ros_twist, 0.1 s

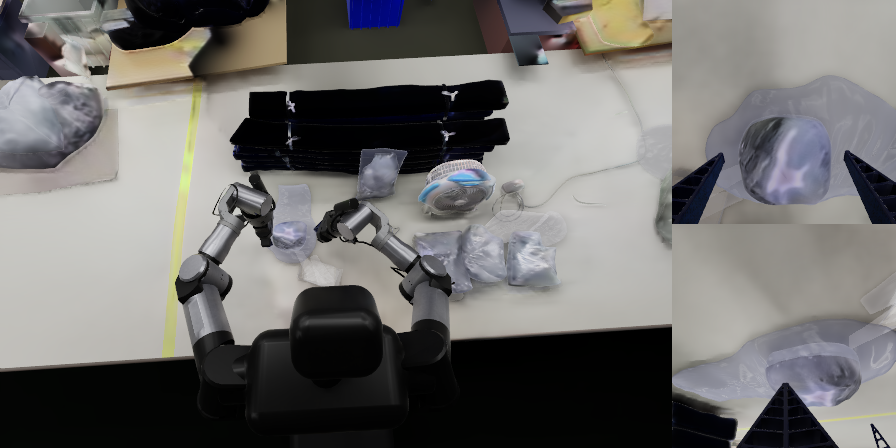R 484 28 77, 21 44 -87, -90 43 -1, 0. L 485 193 89, 1 -1 -100, 100 -2 1, 102. Camera 20 -28 1292, 37 -2 -93, -6 -100 -1

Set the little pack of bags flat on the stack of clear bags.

right_twist: {linear: {x: -0.003, y: -0.004, z: 0.002}, angular: {x: -0.03, y: 0.02, z: 0.01}}
right_gripper: {position: 0.000}
left_twist: {linear: {x: -0.001, y: -0.007, z: 0.000}, angular: {x: 0.00, y: 0.00, z: 0.00}}
left_gripper: {position: 0.103}
